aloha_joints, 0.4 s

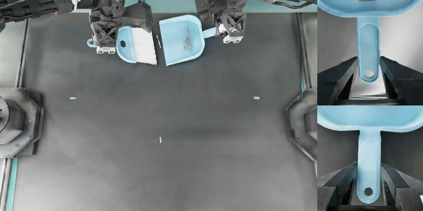R joints -48 18 19 16 47 -68, 285 -160 41, -3 24 -97, 99 16 0, 24. L joints 35 20 6 7 83 23, 227 184 80, -8 33 -94, -98 -18 2, 24. Camera -166 -7 806, 27 2 -96, 1 -100 -2
[0.613, 0.351, 0.104, 0.130, 1.445, 0.398, 0.38, -0.840, 0.313, 0.328, 0.284, 0.829, -1.189, 0.38]

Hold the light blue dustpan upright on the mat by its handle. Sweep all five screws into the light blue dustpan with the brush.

[0.615, 0.357, 0.106, 0.127, 1.441, 0.396, 0.00, -0.835, 0.315, 0.330, 0.281, 0.832, -1.191, 0.00]
